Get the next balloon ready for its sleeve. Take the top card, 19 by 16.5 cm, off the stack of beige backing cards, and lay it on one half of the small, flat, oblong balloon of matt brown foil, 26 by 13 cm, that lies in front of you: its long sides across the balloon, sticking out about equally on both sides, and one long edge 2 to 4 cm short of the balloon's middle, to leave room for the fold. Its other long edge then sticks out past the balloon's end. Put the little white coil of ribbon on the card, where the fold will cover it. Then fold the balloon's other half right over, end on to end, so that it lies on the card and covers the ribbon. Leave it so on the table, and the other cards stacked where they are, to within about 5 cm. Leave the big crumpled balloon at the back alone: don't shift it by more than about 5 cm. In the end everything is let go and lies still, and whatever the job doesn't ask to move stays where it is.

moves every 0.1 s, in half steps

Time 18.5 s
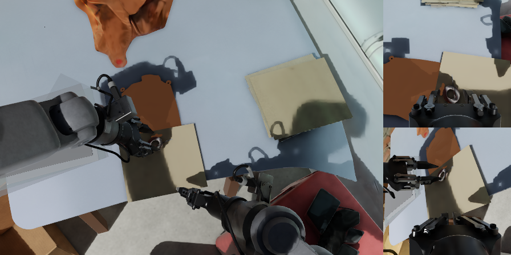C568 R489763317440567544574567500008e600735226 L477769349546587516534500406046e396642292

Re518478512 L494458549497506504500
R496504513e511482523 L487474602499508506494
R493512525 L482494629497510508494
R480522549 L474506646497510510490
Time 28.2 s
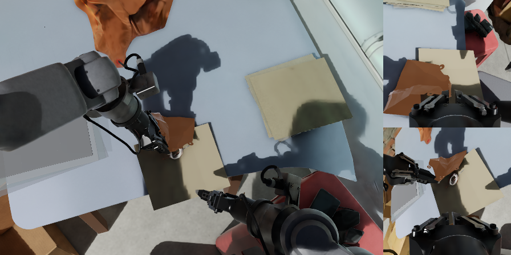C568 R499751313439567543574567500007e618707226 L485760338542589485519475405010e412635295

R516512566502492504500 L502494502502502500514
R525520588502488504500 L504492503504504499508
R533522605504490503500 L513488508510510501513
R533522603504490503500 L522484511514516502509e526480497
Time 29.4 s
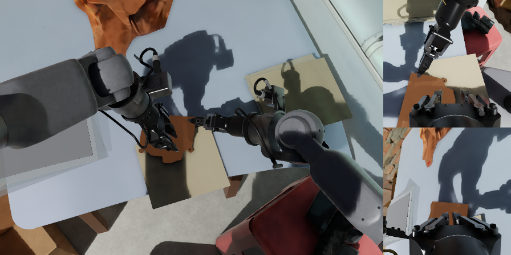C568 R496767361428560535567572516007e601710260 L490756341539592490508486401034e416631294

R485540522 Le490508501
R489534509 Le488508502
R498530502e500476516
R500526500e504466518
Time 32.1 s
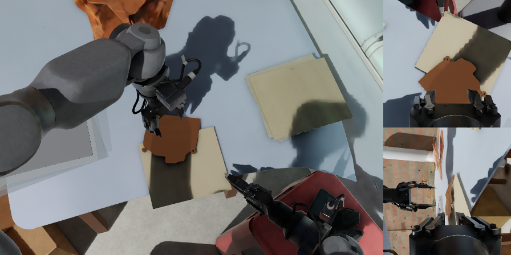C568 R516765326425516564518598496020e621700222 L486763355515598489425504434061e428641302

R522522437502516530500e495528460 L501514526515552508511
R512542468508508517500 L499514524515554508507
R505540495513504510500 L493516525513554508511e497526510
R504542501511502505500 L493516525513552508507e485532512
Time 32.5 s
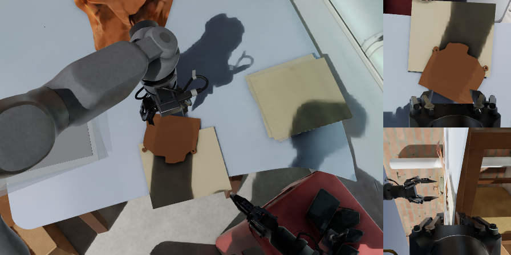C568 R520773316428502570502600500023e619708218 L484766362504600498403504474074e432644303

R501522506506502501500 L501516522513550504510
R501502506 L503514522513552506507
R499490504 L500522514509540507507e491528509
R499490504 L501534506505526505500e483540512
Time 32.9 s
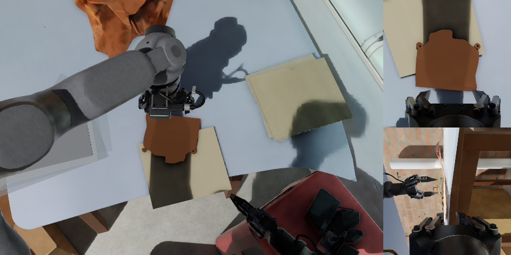C568 R520776316429501570502600501023e618710218 L484770367500600506400500506083e431648305

R499490504 L502536500500510500500
R497490504 L504532498
R499490504 L502524498
R498494502 L502520498e487528506
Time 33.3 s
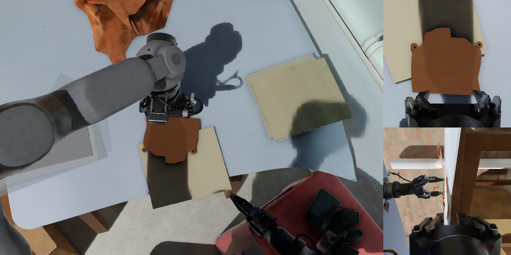C568 R520775317429500570502600501023e618710218 L484775367501600506400500509084e429654306

R498496502 L502512498e486522504
L501508496
L499506494
L499506494
L499506494
L499506494
L499506494
L499506494
R491500507 L499506494
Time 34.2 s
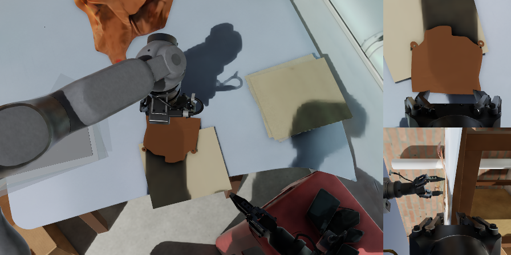C568 R519775317429500570502600501023e618711218 L484776367501600506400500509085e428656306

R482498514500502500500 L499506494
R476496521500506502500 L499506494
R473494524500506502500 L499506494
R474496519500504500493 L499506494
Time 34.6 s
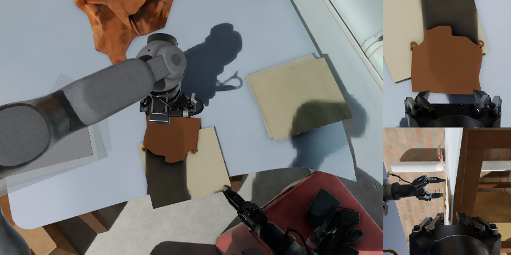C568 R515774321431500573501600501023e616714220 L484776367501600506400500509085e428656306

R482496514500502500493 L499506494
R491498507500502500479 L499506494
R498500502500500500482 L499506494
R500500500500500500491 L499506494
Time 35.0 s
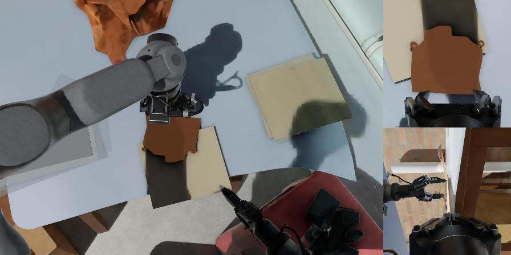C568 R513773322432500573501600501001e615715221 L484776367501600506400500508085e428656306

L499506494
L499506494
L499506494
L499506494
L499506494
L499506494
L499506494
L499506494
L499506494
L499506494
L499506494
R490500499500506500500 L499506494
R482500498500514500500 L499506494
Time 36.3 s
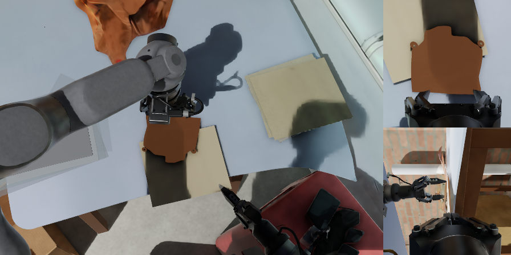C568 R513773323434500575502600502001e615716221 L484776367501600506400500508085e428656306

R469500496498518502500 L497506494
R465500494498520502500 L499506494
R463500495498520502500 L499506494
R463500495498520502500 L499506494
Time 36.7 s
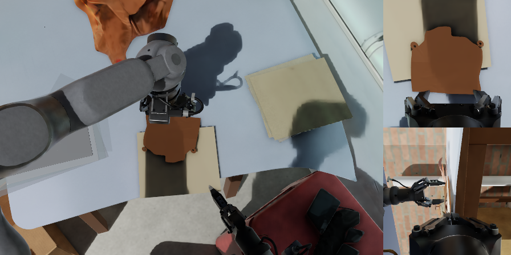C568 R506774323447499585502600502001e610724220 L484776368501600507400500508085e428656306

R463500495498520500500 L499506492
R461500495498522500500 L499506492
R465500494500518502500e457554477 L499506492
R469500494500516502500e456552469 L499506492
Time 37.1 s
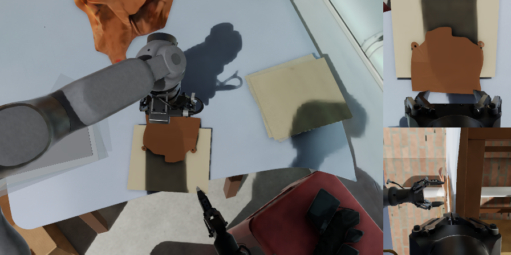C568 R499773322460500592502600501002e603733218 L484776368501600507400500508085e428656306

R487500496500510502500 L499506492
R496500499 L499506492
L499506492
L499506492
L499506492
L499506492
L499506492
L499506492
R500498500500500500514 L499506492
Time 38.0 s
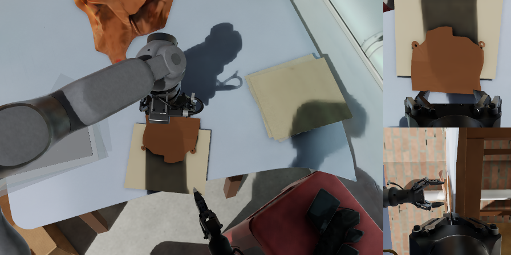C568 R498773322462499593501600501002e600736216 L484776368501600507400500508085e428656306

R502498498500500500513 L499506492
R508500483500500500513 L499506492
R512500468500500500505e506496455 L499506492e486514502
R513502458498500500506e505494443 L499496494e484512500
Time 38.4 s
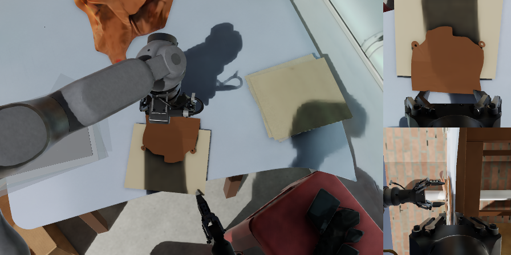C568 R500773318463499593501600501016e602735212 L484776368501600506400500508085e427657307

R515502458 L501486496
R526480466500494500510 L500470498
R535460473500488500508 L496458502
R550438482500486500515e558420468 L486436500
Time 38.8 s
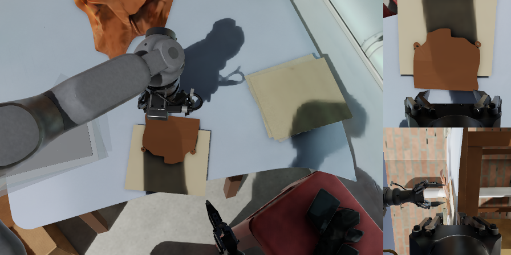C568 R507769311458500591502600500027e608726206 L483770367501600505400500509085e424654306

R552426481500482500511e560406468 L475420493e457460481
R544440484502486500511 L471408494e453454478
R531454490502490502506 L475408491
R509480493 L483428492
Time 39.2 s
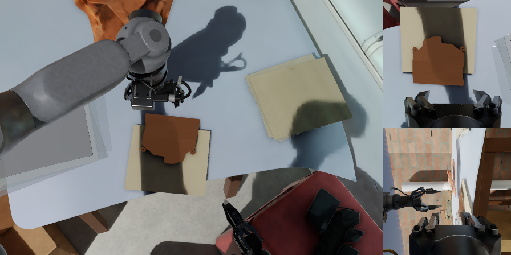C568 R515759309450500587501600501040e617712202 L478754366501600505400500508085e417646302

R504492498 L487450496
R496498497 L493478495
R496498497 L498490498
R496498499
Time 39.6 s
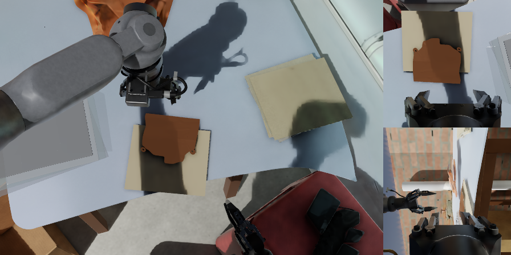C568 R515759309450499587501600501040e617711202 L476749365501600506400500508085e415643300

R496498499
hold
hold
hold
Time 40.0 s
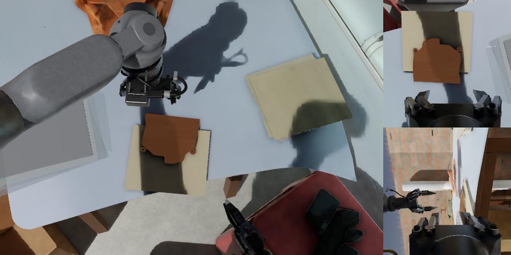C568 R515758309450499586501600501040e617711202 L476749365501600506400500509085e415643300

hold
hold
hold
hold
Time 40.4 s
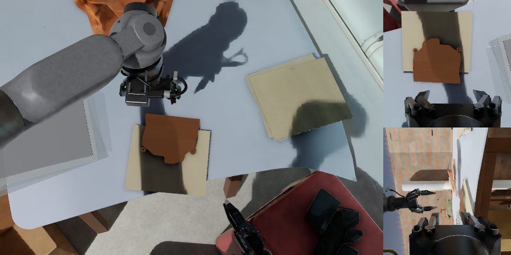C568 R515758309450500586501600501040e617711202 L476749365501600506400500509085e415643300

hold
hold
hold
hold
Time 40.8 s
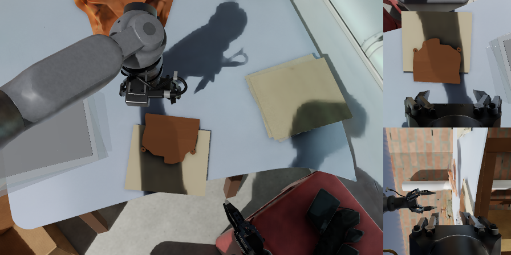C568 R515758309450500586501600501040e617711202 L476749365501600506400500509085e415643300

done
